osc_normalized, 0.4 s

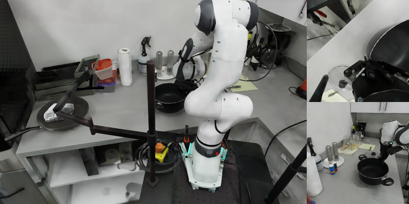R 426 101 99, -1 -1 -100, 29 96 -1, 4. Camera -639 157 906, 77 12 -62, 15 -99 0

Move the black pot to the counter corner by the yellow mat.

[-0.001, 0.000, -0.006, 0.000, 0.000, 0.000, 1.00]
